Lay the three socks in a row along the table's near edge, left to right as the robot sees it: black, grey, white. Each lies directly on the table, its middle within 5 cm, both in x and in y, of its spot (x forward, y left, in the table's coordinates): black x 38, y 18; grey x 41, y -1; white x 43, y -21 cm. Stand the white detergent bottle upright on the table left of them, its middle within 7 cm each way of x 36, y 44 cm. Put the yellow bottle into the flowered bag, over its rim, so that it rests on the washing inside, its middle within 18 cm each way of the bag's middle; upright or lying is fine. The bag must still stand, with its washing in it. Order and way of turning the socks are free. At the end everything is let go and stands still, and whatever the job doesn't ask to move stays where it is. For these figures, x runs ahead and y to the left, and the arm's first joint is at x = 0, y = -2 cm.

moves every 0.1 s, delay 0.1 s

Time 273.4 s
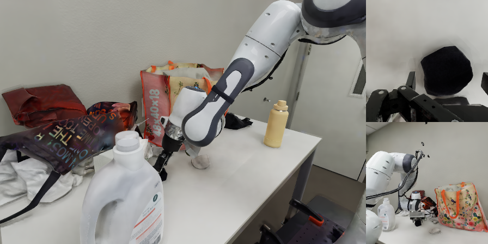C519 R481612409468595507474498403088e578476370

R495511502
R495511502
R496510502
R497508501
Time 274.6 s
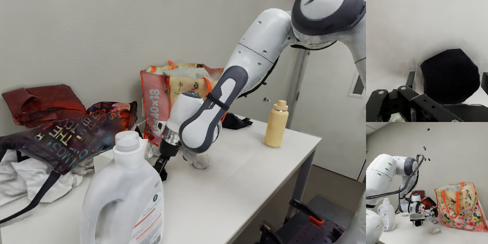C519 R479616410468595508476500403085e575479372

R500499500500501500460
R501500500500501500460
R501500499499501500460
R501500499499501500460
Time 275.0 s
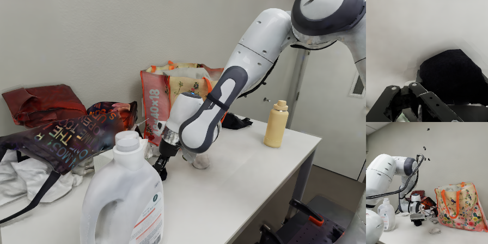C519 R479616410468595508476500403069e575479371

R501500499499501500460
hold
R505487496
R510474492
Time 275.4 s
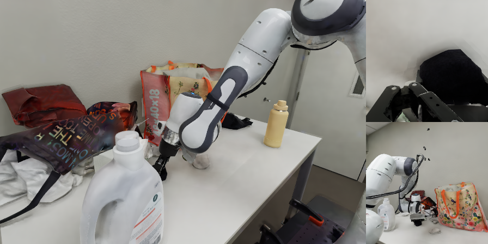C519 R479616410468595508476500403069e575478371

R520467484
R532464477
R542465470
R538473475
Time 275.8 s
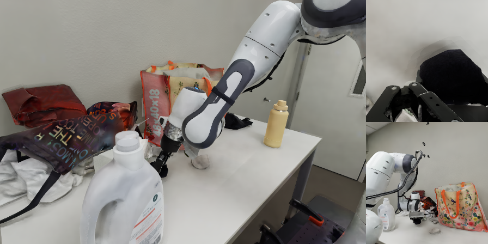C519 R480609407467594508476499403069e579475369

R541481473
R544487471
R548491468
R539492475
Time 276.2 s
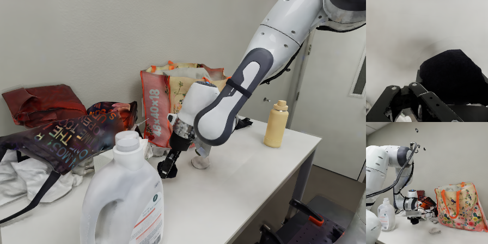C519 R490605400468595507475498403069e586468363

R540492475
R542492475502498500490
R545492472503498500490
R539493479503498500490
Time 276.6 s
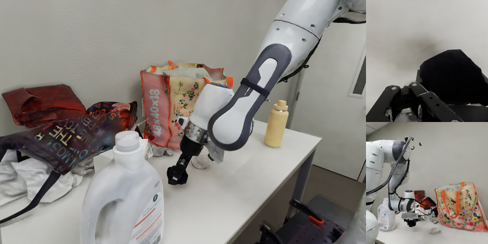C519 R500605390468595505474497403069e591463357

R541494479503498499490
R542495479503498499490
R544497478504498499490
R539498484505498499490
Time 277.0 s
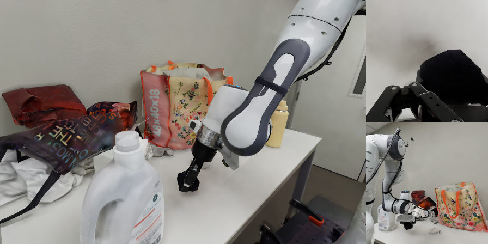C519 R509605381468595504474495404069e596460352

R534506491505498499490
R527513497505498499490
R521517499504499499490
R515517498503498499490
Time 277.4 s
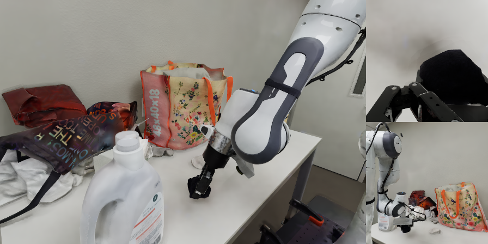C519 R517607378469595507474498404069e597459349

R509515496502498500490
R505513498502498500490
R504511500
R503511502
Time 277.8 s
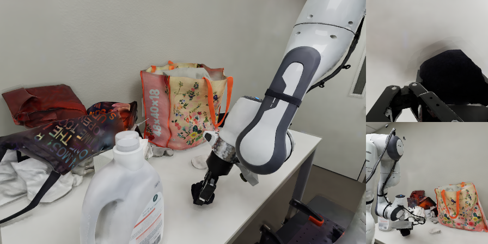C519 R519611377469595507474499404069e594461351

R503511502
R503511503
R504511502
R505510502
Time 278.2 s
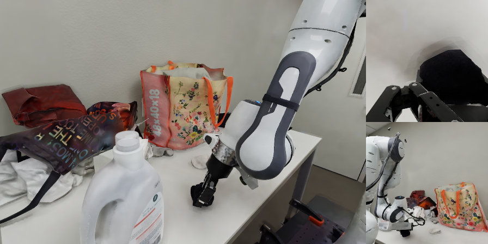C519 R518613377467594509474500403069e592462352

R505510502
R506509502
R506509501
R506509501
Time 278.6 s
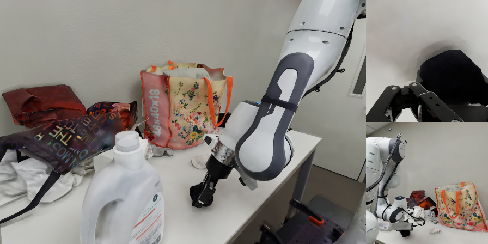C519 R518613377467594509474500403069e591462353

R506508501
R505506500
R504506500
R504505500
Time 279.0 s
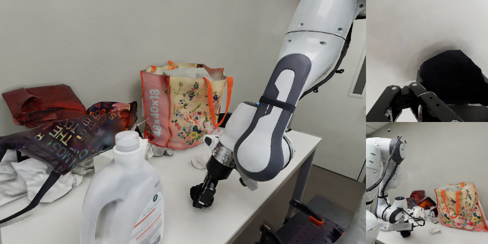C519 R518614377468594509475500403069e590462353

R504505500
R505505500
R504505500
R504505500
R504505500
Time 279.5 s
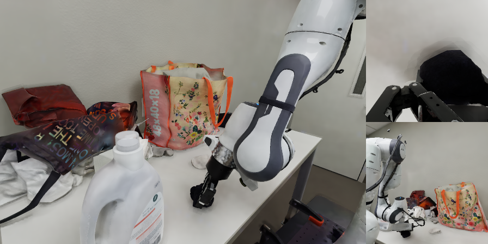C519 R518614377468594509475500403069e590462354

R504504500
R504504500
R504504500
R504504500
R504504500
R504504500
R504504500
R504504500
R504504500499499499520
R504503500499499499520
R504504500499499499520
R503502501500499499514
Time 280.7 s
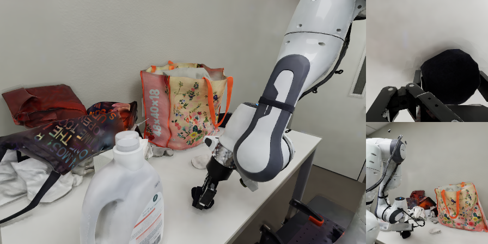C519 R519616377469595508475499403083e590463354

R500498502501499500505
R497494503
R496493502
R496494502
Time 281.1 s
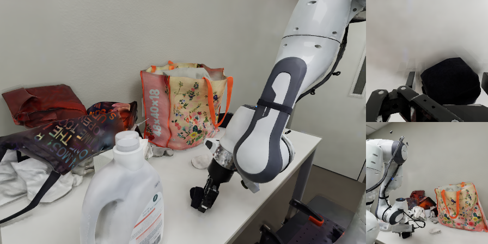C519 R520617377469595507476499403088e589463356

R497494501
R498495500
R499497499
R500498498
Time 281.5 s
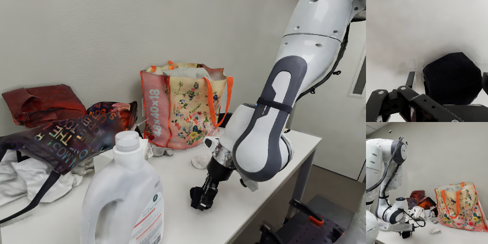C519 R519615378469595508476500403088e590463355

R501500497
R502500498
R502501498
R502501498
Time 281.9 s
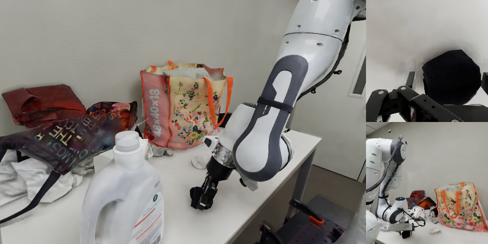C519 R519615378468594508476501403088e590463355

R502501499
R502501499
hold
hold
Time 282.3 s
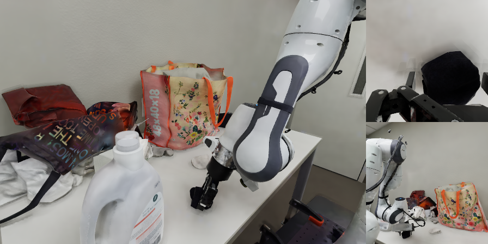C519 R519615377469595508476500403088e590463354

R501485500
R500470500
R502449509499504500500
R507434521500508498500e529482375
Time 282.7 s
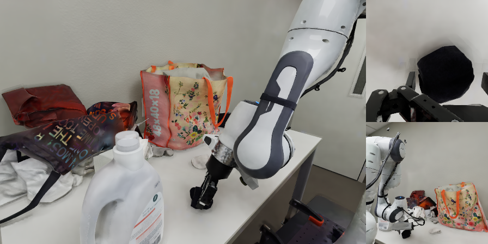C519 R517610376468594507475499403088e594461348

R510440534499514497500e517489378
R505443541498518497500e505496389
R500453538499516498500e497502411
R500466544500517497500
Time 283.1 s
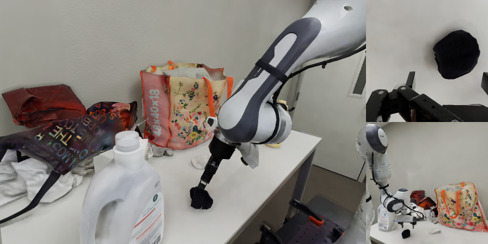C519 R520599384471595508462497408088e599457332

R503479547500519496500
R501488539498517497500
R498490542497518498500
R496489545497520498500
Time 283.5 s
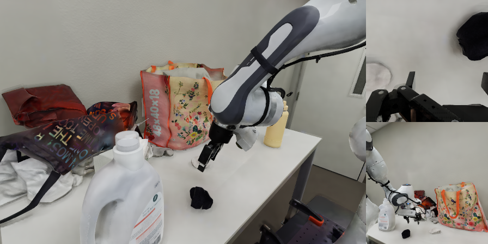C519 R523593396478597513445499417088e595459319

R494489539497517499500
R493487543497518499500
R493486546497520498500
R493487540498517498500
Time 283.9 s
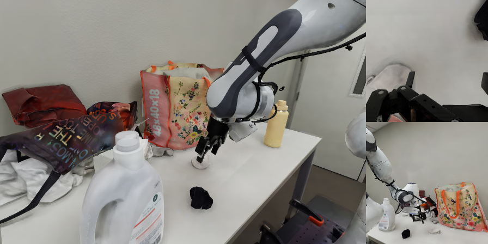C519 R524591407483598514430498429088e590460323

R494486544498519498500
R494487548498520498500
R494488543499517498500
R495489547499518498500
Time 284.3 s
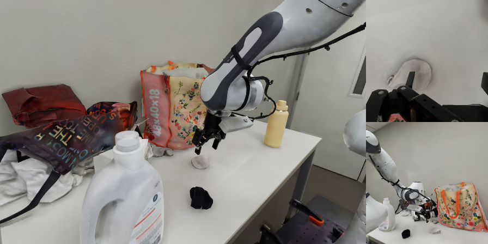C519 R525590417488598513418497443088e584462326

R494490548499519497500
R493491546500517497500
R492496542501515498500
R491500535501512499500
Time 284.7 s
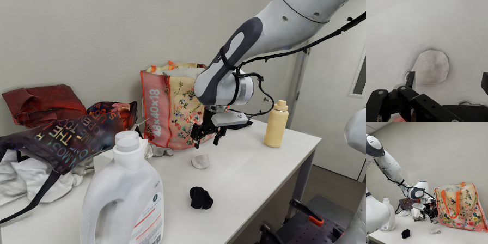C519 R526591426492599512410498456088e577465329

R490502530501510499500
R489501527501508500500
R488498526502506501500
R487496524502505501500
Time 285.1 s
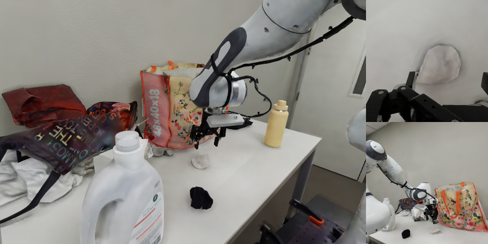C519 R527595431497599512407501464088e570470331

R486495523502505502500
R486494523501505502500
R486494523501505502500
R486492522502504503500
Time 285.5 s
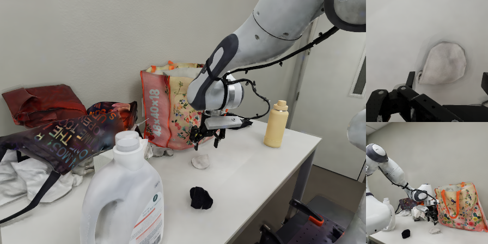C519 R528597433498599512406502467088e567472332

R485490520502503503500
R485488517502502503500
R485486516502502503500
R485486515502501504500
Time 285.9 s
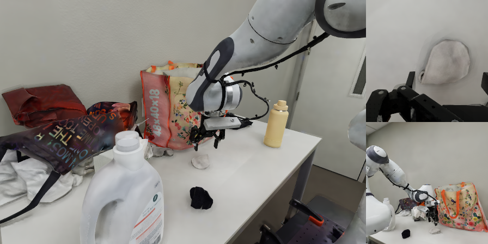C519 R528598435499599512405503469088e565473333

R485486515502501504500
R487488513501501503500
R491492508
R496496503
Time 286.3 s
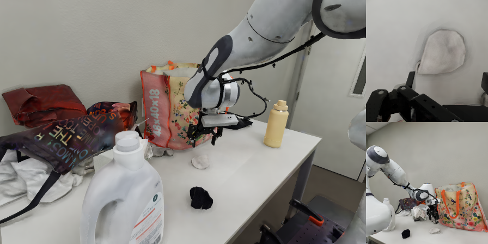C519 R524595438497599513405501470088e565473333

R499499500
hold
R500500498
hold
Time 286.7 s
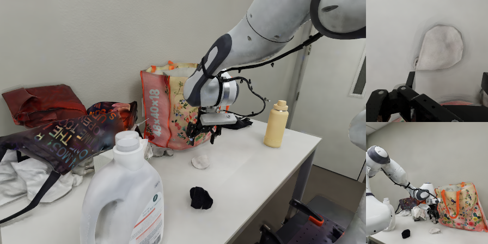C519 R524595439496599513405500470088e565474334

hold
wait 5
R500510501500500500460
R500520502500500500460
R499530505500500500460
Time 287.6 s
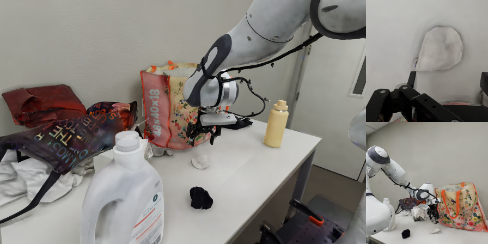C519 R524597438497599512404500470076e564474335

R499535509501500500460
R499531512503499500460
R499526514504498500460
R499521513505498500460
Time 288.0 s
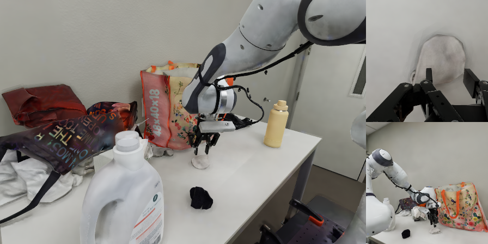C519 R524604437496600509404499472043e562476338

R498518512505497500462
R499516511505497500471
R499516511504497500481
R503512511504498500490
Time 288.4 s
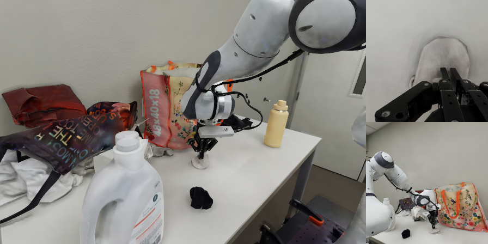C519 R523609437496599510404499472000e559479339

R507509512504498499500
R521506514503497499500
R534505515503496499500
R532504513502497500500
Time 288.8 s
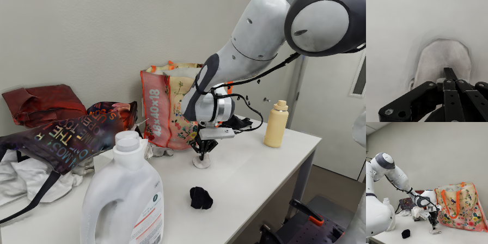C519 R526610438497600509404499472000e559480340

R539503511502497500500
R542502508501496500500
R548501507500496500500
R539500504501496501500
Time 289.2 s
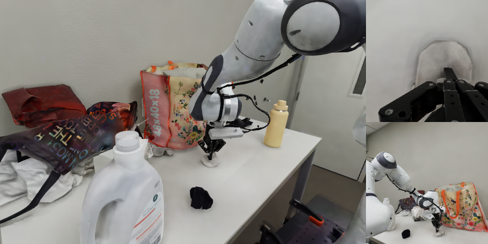C519 R536611442498600508404501470000e560479343

R542500504500496501500
R543500503500496501500
R549500504500496500500
R539500503500497500500
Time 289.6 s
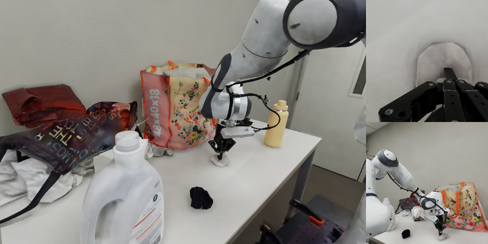C519 R550611444499600506405501469000e563476346

R541500503500496500500
R542501503500496500500
R548501504499495500500
R540500503500496500500
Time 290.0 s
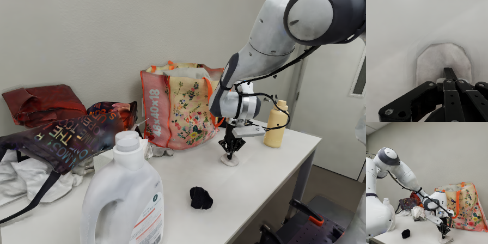C519 R561611445499600504405500468000e566475349

R542500502499496500500
R544500501499496500500
R546501501498495499500
R540500501498495499500
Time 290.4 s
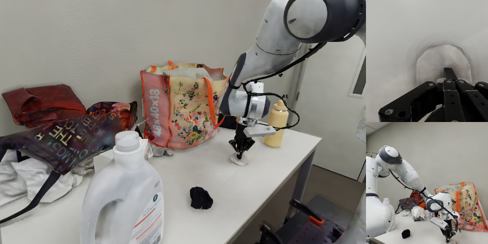C519 R573611447499600503406500467000e569474353

R536500500498496499500
R531500499499496500500
R528501499499496500500
R525501498499496500500
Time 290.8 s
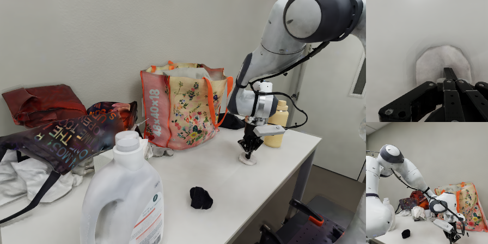C519 R582611448500600502406500466000e571473356

R522501498499496499500
R519500498499496499500
R517500497499496499500
R516500498499496500500
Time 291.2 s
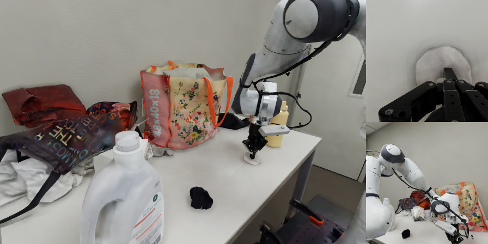C519 R587611449500600501406500465000e572473357

R516501498499496500500
R516501498499497500500
R514500498500497499500
R510500498500497499500
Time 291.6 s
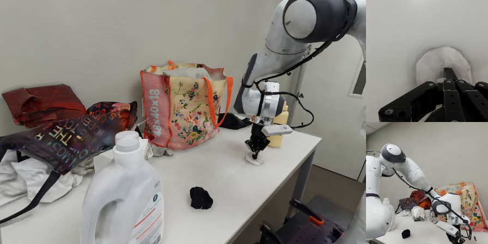C519 R589611449500600500406500465000e572473358

R508500497500497499500
R507500497500497500500
R507500497500497500500
R507500497500497500500
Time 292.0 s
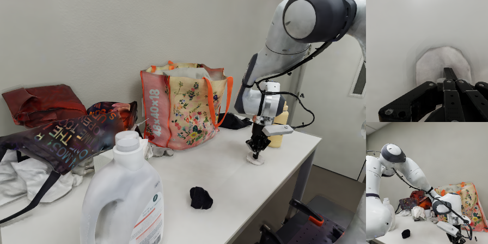C519 R590611449500600500407500464000e573473358

R506500497
R503500498
hold
hold
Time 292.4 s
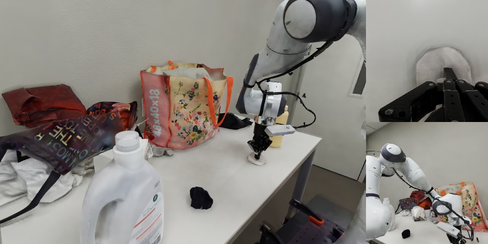C519 R592611448500600500407500462000e573473358

hold
hold
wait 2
R497486501
R495471501
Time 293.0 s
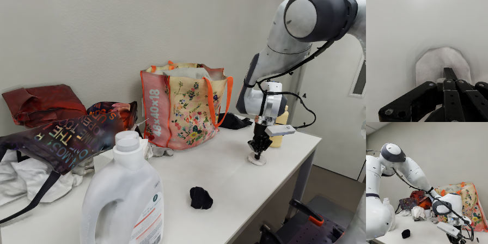C519 R592611448500600500408500462000e573472358

R475459500503501501500
R454454498505502503500
R443466495506503504500
R442479493506503503500
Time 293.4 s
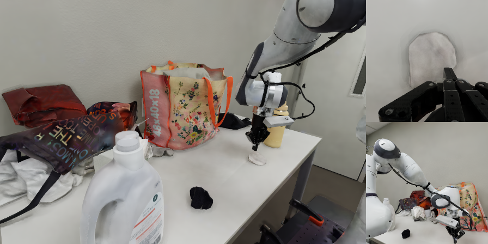C519 R582598450498600505408500460000e576468350

R449488494506504502500
R466493498506504500500
R467493501507504501500
R464492503507505501500
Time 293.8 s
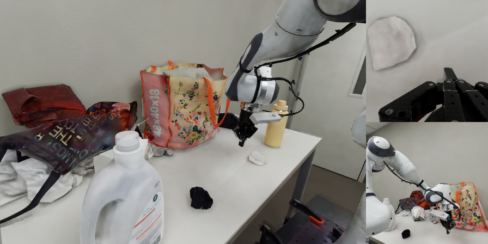C519 R568596448495599509408499460000e576467343

R458491504508505502500
R464492505507505502500
R461491506508504502500
R458491507508504502500
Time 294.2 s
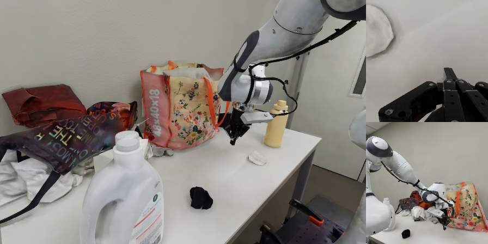C519 R557594447493599514408499461000e575467340

R453491508509505502500
R460492508508505501500
R459493508508505500500
R458493508509505500500
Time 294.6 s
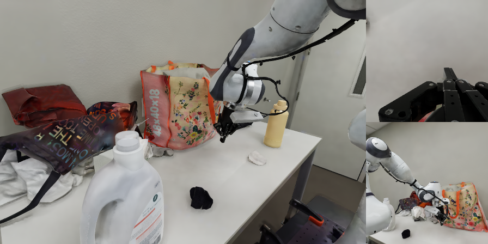C519 R546591447490598519408498461000e574467337

R453492509509505500500
R461494508508504500500
R460494509509504500500
R458493509509505500500
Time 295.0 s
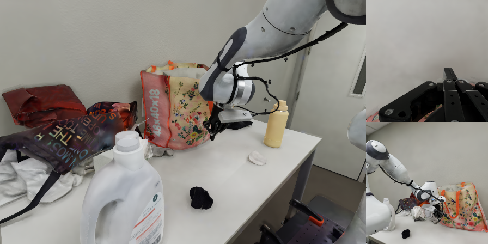C519 R533589447488596525408498461000e570470334

R453492509510505501500
R459494509509505500500
R458496509509505500500
R456496509509505501500
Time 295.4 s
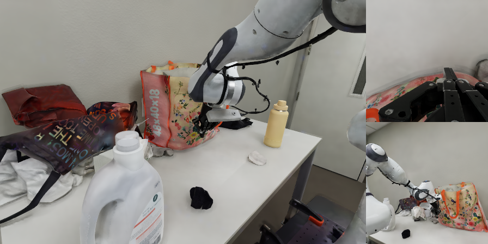C519 R522587447486594530407498462000e566472331

R451496510510505501500
R459497509509504501500
R457500510509504501500
R455503512509504502500
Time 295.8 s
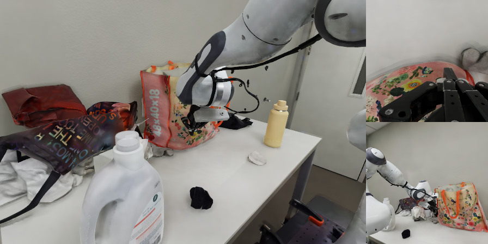C519 R511585447485592535407499463000e562476328

R451505513509504502500
R457506514508504502500
R465513517507505501500
R472518519506505501500
